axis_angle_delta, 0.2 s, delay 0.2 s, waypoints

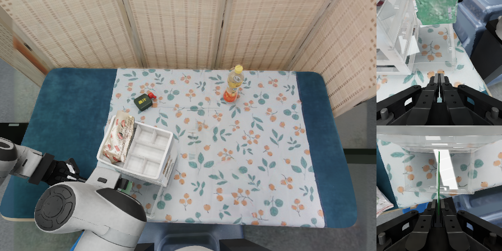R 240 199 195, 4 4 -100, -33 -94 -5, 5. L 332 355 117, -24 -66 -71, -94 35 0, 2. Camera 203 -28 869, 40 -1 -92, -5 -100 -1

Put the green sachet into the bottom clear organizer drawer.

right position: 1.3 2.4 -0.2; rotation: 0.66 0.22 -0.72 1.6; gripper: 0.0
left rotation: -0.21 -0.63 0.75 0.3; gripper: 0.0
